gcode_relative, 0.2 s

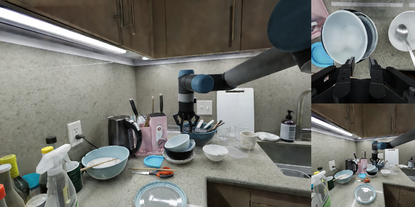R 699 -92 185, 6 -5 -100, -81 -59 -2, 28. Camera 181 471 441, 80 -58 -15, -59 -81 -4

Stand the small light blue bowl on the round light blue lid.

G91 G1 X0.0 Y-0.7 Z0.7 A0.0 B0.0 C0.0 S28.2
